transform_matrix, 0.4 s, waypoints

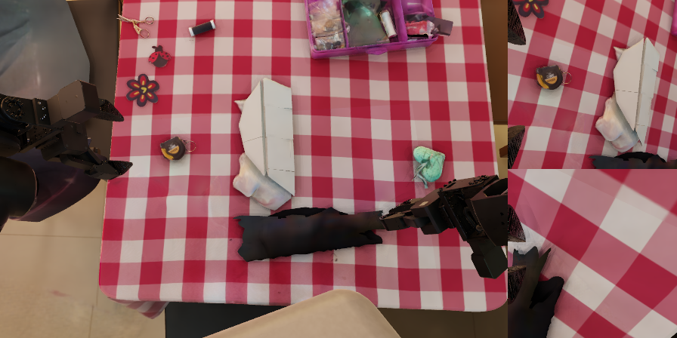R 290 -271 23, 7 38 -92, -48 82 30, 25. L 441 230 165, 10 -53 -85, -98 -18 0, 82. Camera 189 16 995, 22 -1 -98, -7 -100 0
right matrix: -0.875 -0.479 0.066 0.290 -0.422 0.824 0.378 -0.271 -0.235 0.303 -0.924 0.023; gripper: 0.025
left matrix: 0.147 -0.985 0.096 0.441 -0.833 -0.175 -0.526 0.230 0.534 -0.003 -0.845 0.165; gripper: 0.082

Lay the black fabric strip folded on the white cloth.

right matrix: -0.875 -0.479 0.065 0.290 -0.423 0.824 0.378 -0.271 -0.235 0.303 -0.924 0.020; gripper: 0.024
left matrix: 0.147 -0.984 0.097 0.441 -0.832 -0.176 -0.526 0.230 0.534 -0.004 -0.845 0.165
